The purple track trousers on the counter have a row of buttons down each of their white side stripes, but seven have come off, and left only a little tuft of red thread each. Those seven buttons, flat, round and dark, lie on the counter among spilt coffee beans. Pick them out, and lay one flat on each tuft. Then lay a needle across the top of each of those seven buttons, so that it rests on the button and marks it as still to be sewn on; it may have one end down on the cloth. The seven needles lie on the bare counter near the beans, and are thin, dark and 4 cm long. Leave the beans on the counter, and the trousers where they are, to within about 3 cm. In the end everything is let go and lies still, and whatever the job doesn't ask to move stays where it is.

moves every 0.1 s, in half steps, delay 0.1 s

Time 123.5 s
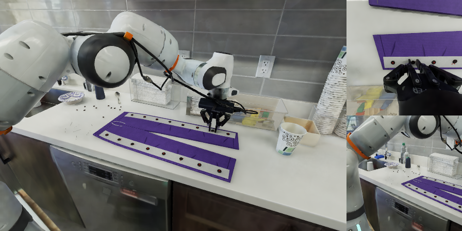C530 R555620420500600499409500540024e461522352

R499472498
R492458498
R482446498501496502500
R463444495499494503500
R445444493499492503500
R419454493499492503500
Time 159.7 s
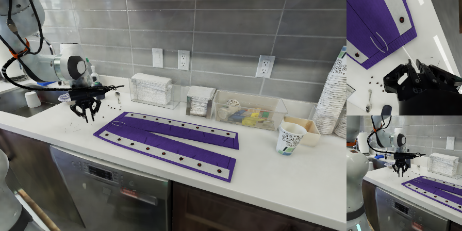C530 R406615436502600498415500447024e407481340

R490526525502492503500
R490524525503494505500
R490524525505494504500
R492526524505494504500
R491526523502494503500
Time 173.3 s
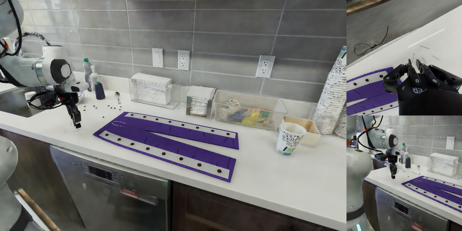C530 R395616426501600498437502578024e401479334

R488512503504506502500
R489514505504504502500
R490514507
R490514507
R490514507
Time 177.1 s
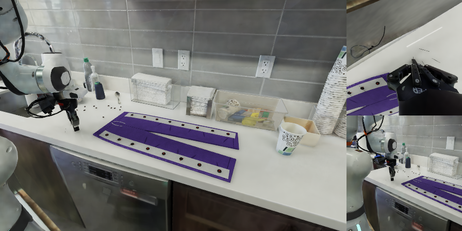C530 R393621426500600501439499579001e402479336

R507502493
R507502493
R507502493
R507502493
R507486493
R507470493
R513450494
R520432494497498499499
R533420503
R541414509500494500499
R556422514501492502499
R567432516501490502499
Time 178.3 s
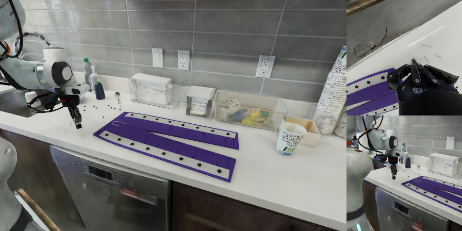C530 R399616426502600499439501579001e402478333

R577446517500490504499
R585454517500490504499
R587460520500490504499
R588464522500490504499
R585466524500490504499
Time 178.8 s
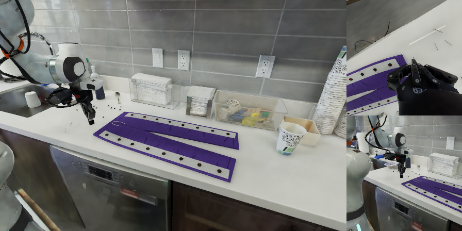C530 R416613427502600500436501577001e405478332

R584470527499490506499
R585472528499490506499
R587474532499488506499
R587474532500488504499
R588474533500490504499
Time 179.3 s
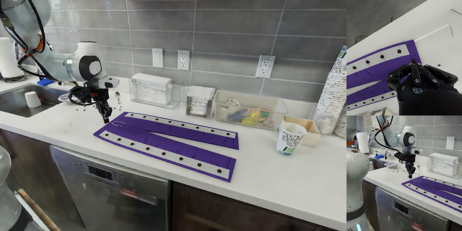C530 R434612429502600500433501574001e410479335

R587474532500490504499
R588474533499490506499
R590474532499488506499
R591474534500488504499
R589474535500490504499
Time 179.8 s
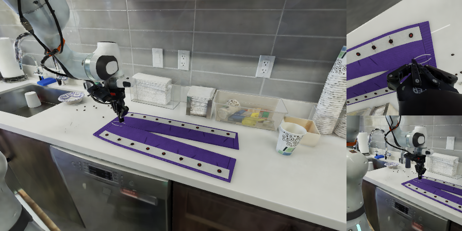C530 R452612432502600499431502572001e415482339

R589472535500490504499
R589472535500490504499
R589472535500488504499
R592472536502488506499
R592472536502488506499
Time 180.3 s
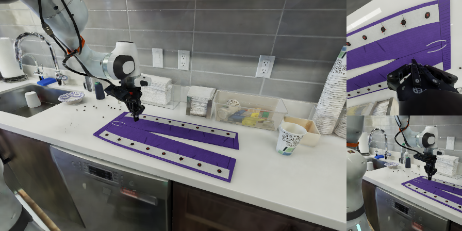C530 R467612434503600499428502570001e420485343

R592472536502490506499
R592472536500490504499
R592472539500490504499
R592470539502488506499
R590470540503488505499
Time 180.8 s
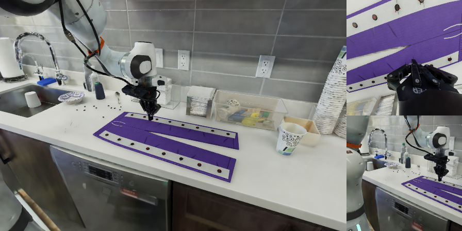C530 R486613436502600499426502567001e428490348

R587470539503488505499
R561470535503490505499
R552470533503490505499
R545470533502490503499
R538468530502490503499
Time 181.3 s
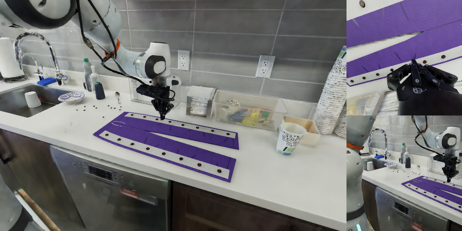C530 R497613438502600499424502565001e433495351

R535474528502490503499
R529478526502490503499
R525482524502490503499
R520480523502492503499
R516480521502492503499
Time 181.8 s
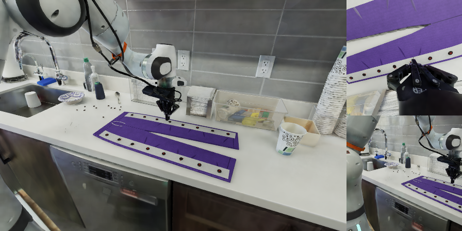C530 R503616439502600499423502564001e436498354

R514478522502492503499
R513478520502492503499
R509478521502492503499
R506478520502492503499
R503474519502492503499
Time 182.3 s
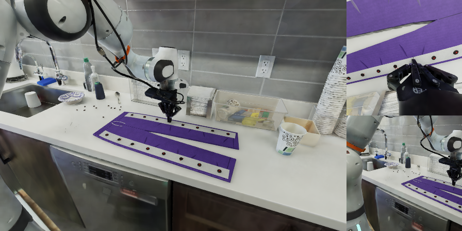C530 R504618440502600498422502563001e438500355

R503468519504494502499
R503464519504494502499
R503462519504494502499
R503464519504494502499
R500468514502494503499
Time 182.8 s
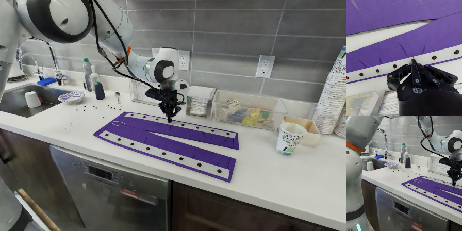C530 R505617441501600499422501562001e438501355

R498476508
R495486503
R494494499
R493500497
R497500495
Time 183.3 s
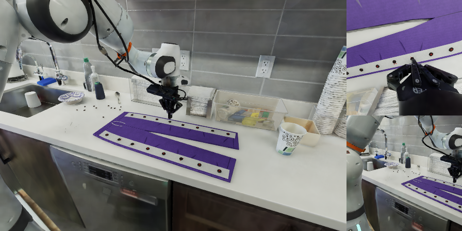C530 R505614443500600500420500560001e438501356

R498500494
R500500496
R500500496
R498500497
R498500497
R496500498
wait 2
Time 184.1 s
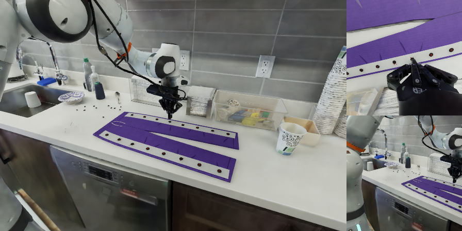C530 R505615442500600499420500560001e437501356

hold
hold
hold
hold
hold
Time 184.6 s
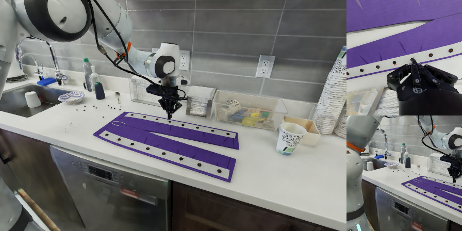C530 R504615442500600499420500560001e437500355

hold
R499508503
R499514503
R499514503
R500518504
R503520508
R504522509
R505522511
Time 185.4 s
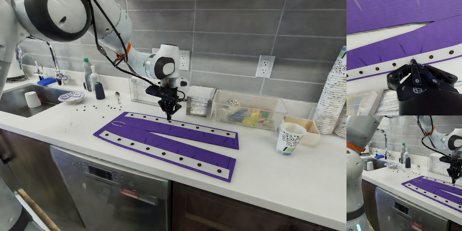C530 R504616441499600498420500560001e437500355

R506520513
R506516513
R507514515
R507514515
R506514513
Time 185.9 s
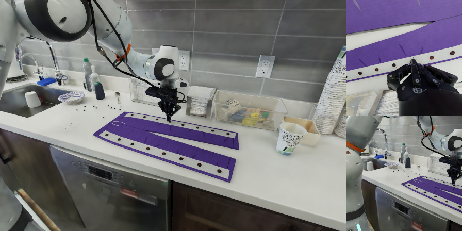C530 R504617441500600499420500560001e437501356

R505510511
R505504508
R504500507
R503496505
R502496503
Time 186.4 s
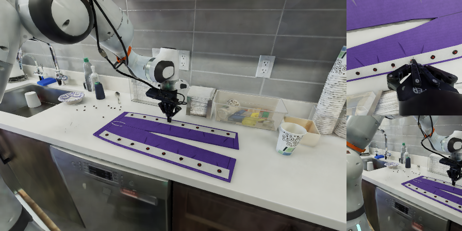C530 R504619442500600500420500560001e438501356

hold
hold
hold
hold
hold
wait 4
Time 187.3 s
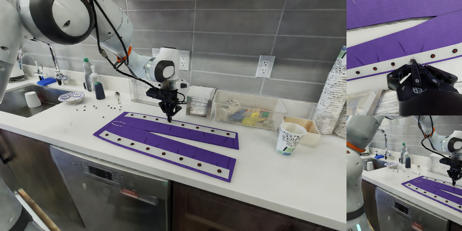C530 R504618443500600500420500561001e438502357

R500500496500500500514
R501500497500500500508
R501498497500500500507
hold
hold
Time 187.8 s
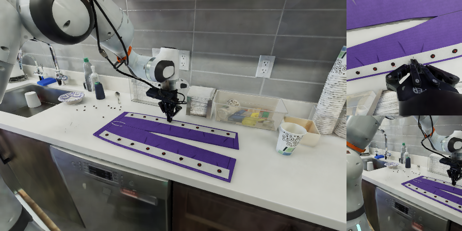C530 R504618443500600500420500561008e438501356

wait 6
R497488499
R497476499
R492462498500498500515
R486450500500496500515
R470450498500494500513
R457454497500492500500
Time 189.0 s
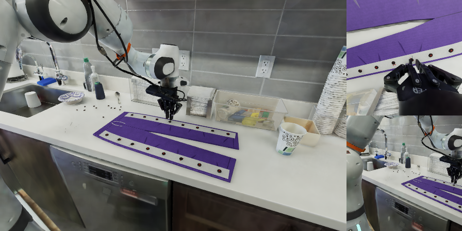C530 R503612443500600500420500560024e436499355

R438464492500490500500
R424474485499490498500
R410484482499490498500
R403488479498490497500
R402490480500490496500
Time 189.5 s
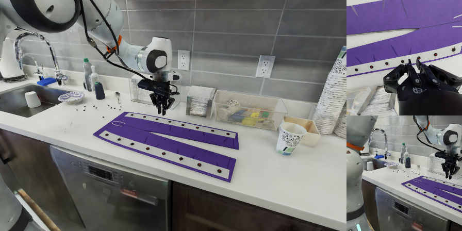C530 R491609443497600499417498556024e432494352

R403492482501490494500
R405494483503492493500
R410496482502492492500
R410496482502492492500
R411498484503492491500
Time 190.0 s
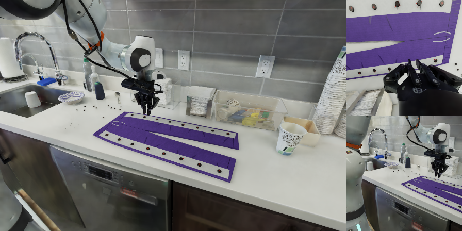C530 R472608442496600498414498551024e425489348

R411498484505492492500
R414498484505492492500
R414498484505492492500
R414496484505492492500
R414496484505492492500
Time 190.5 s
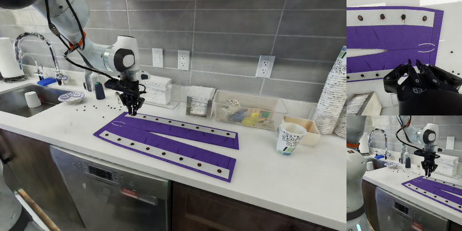C530 R453608441496600498412498547024e418485344

R413496487505492492500
R413498487505490492500
R414498489505490492500
R416498488505492492500
R417498489505492492500
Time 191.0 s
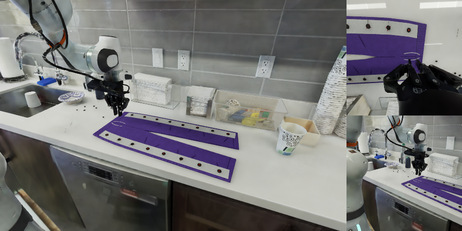C530 R437608440497600498409498542024e413482341

R417498489505492492500
R415498490505492492500
R416498492506492494500
R416498492506492494500
R416498492506492494500
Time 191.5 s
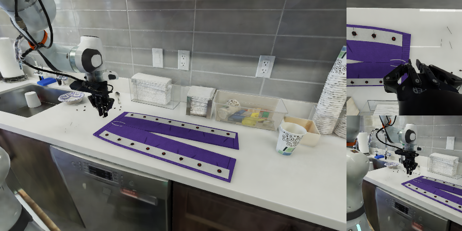C530 R420609439497600497407499538024e409481339

R416498492507492493500
R417500494507492493500
R417502494508492495500
R420508494507492496500
R423514495507492496500
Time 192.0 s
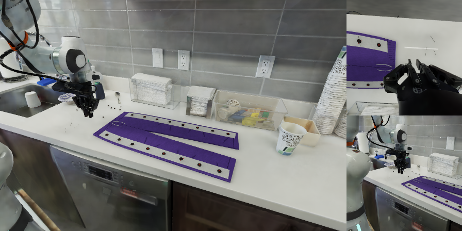C530 R402609437498600497406499533024e405480338

R431520497507492496500
R440526499507490496500
R452530500507490496500
R462534503507492496500
R474536507505492497500
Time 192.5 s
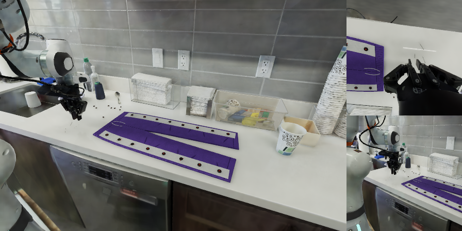C530 R391612436499600498404499528024e403480339

R479534509505494497500
R488532510505496497500
R493528512506496498500
R496524512506498498500
R498522511506498498500
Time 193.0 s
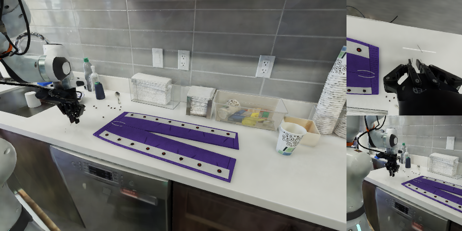C530 R388616436499600497404500526024e402482341

R499520510505498497500
R499520510505498497500
R499518510505498497500
R499518510506498498500
R499518510506498498500
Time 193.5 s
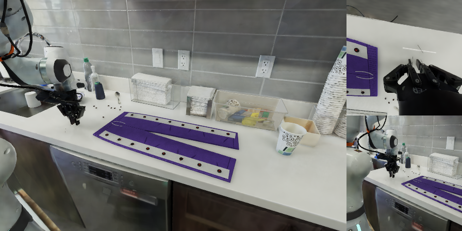C530 R388618435499600497403500526024e403482343

R499520510506498498500
R501520509506498498500
R501518509505498497500
R503518508505498497500
R503516508505500497500
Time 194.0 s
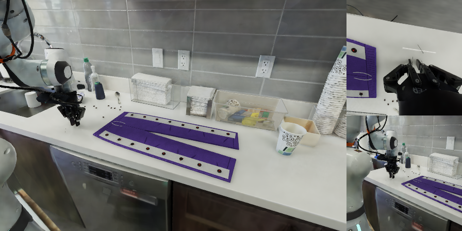C530 R388620435499600497403500526024e403483344

R502516506506500498500
R502514506506500498500
R502514506506498498500
R502512506506498498500
R503510508505498497500
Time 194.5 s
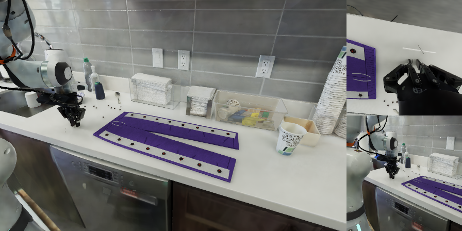C530 R388621435499600497403500526024e403483344

R503510508505498497500
R503510508505498497500
R502508506
R502506503
R501504502
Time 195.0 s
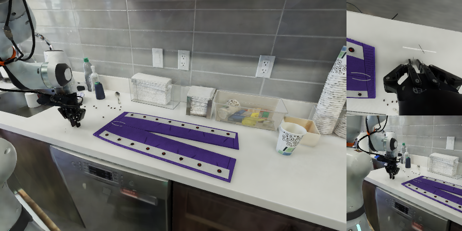C530 R388621436500600499403500525024e403483345

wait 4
R502504499
R502504499
R502504499
R502504499
R502504499
R502504499500502500476
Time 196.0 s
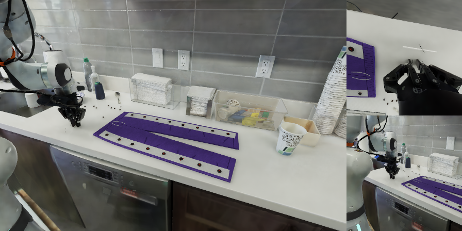C530 R388621436500600500403500525024e403483345

R502504499500502500476
R501502497500500500479
R502500496498500501489
R504500495
R502500496
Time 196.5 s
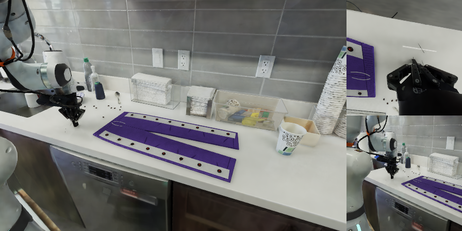C530 R388621437500600500403500525001e403483344

R502500496
R502500496
R502500496
R502500496
R502500496
R502484496
R502468496
R508448495498502501499
R514428496498504501499
R527418497500506500499
R538418497500506500499
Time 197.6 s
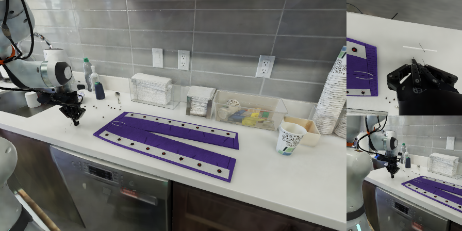C530 R390618437501600500404501528001e403482342

R554430496498506501499
R565444494499506503499
R575458494499506503499
R581468493
R583474492499504503499
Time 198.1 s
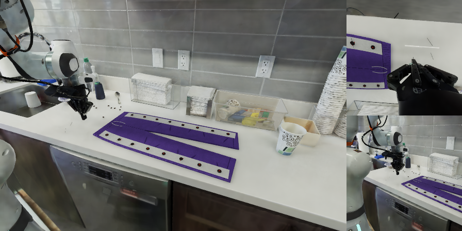C530 R405611437501600501406501535001e405480337

R582476490498504504499
R580476491498504504499
R579476494499504503499
R579474497499504503499
R580474498500504504499
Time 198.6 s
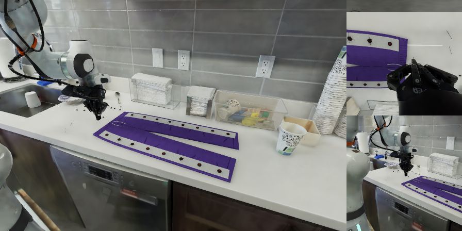C530 R421612435502600500408502540001e408480337

R580474503500504504499
R581474505500504504499
R581476507500504504499
R580480510499504506499
R581482512499504506499
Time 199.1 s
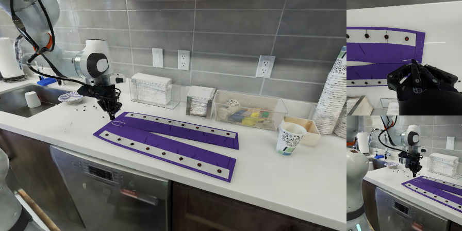C530 R439610433502600501411502545001e411480337

R581486514499504506499
R582486516499504506499
R582486516499504506499
R582486516499504506499
R585486517499504506499
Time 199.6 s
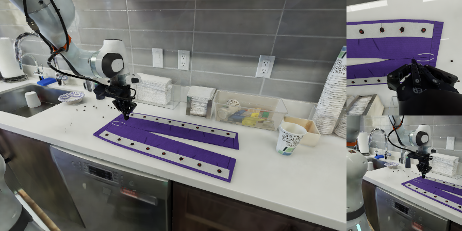C530 R458610433503600500414502551001e416482339

R585486517499504506499
R585486517499504506499
R584486520500504507499
R584486520500504507499
R584486520502504506499
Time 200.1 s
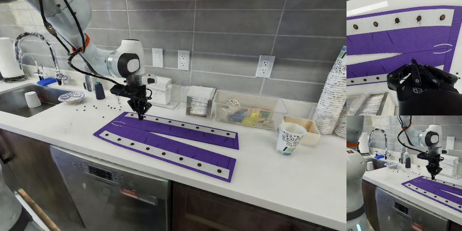C530 R473610432503600500417502555001e421485342

R587486520502504506499
R585486521502504506499
R585486521500504507499
R585486521500504507499
R586486523502504506499
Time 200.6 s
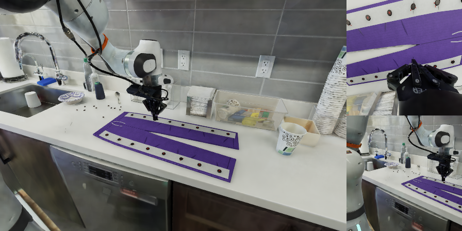C530 R490610431503600499420503560001e428489345

R588486522502504506499
R588486522502504506499
R586488523502502506499
R582488523502502506499
R557488525502500506499
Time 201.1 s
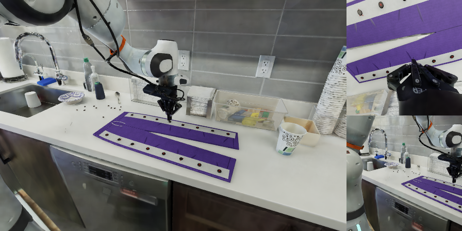C530 R507610431503600499424503564001e434494349

R550488525503502508499
R542486525503502508499
R534484523504500507499
R531492523503500505499
R524496523503500505499
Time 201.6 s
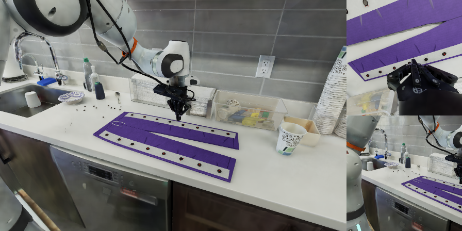C530 R517611431503600499426503567001e439498351

R519500521502500506499
R513500520503500508499
R510498520503500508499
R509498521504500507499
R507496519503500505499
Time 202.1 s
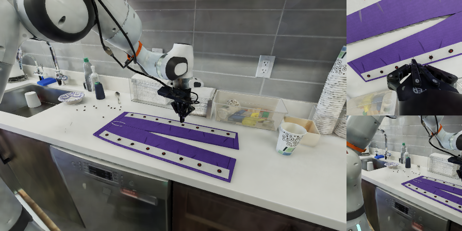C530 R520614431502600498427503569001e441501353

R503496519503500505499
R501496521503500505499
R499492520503498505499
R497490521505498504499
R497486521505498504499
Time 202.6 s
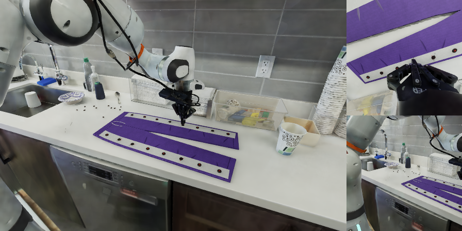C530 R521616431502600498428503569001e442502354

R497484521505498504499
R497482521505498504499
R497484521505498504499
R498486518505498504499
R494490513
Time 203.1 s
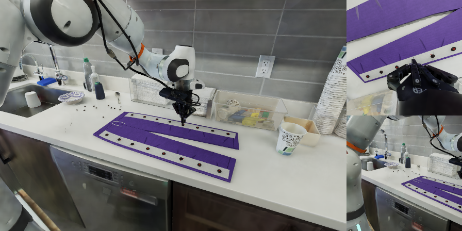C530 R521614433501600500428501569001e442503354

R495496508
R495500503
hold
hold
hold
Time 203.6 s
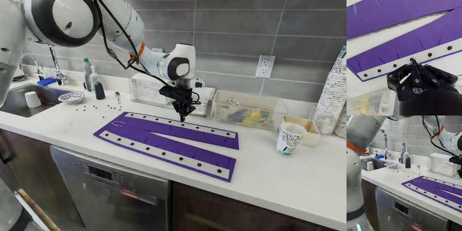C530 R520614434500600500427500569001e442503354

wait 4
R500506500
R500512500
R500514500
R502518499
R503520501
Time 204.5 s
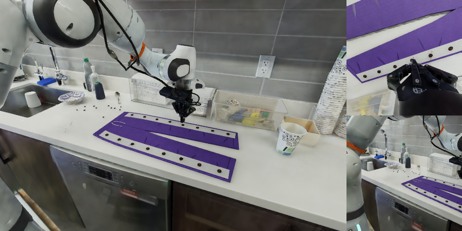C530 R520616434499600500427500569001e443503354

R504516502
R504514502
R505514504
R506510506
R506508506
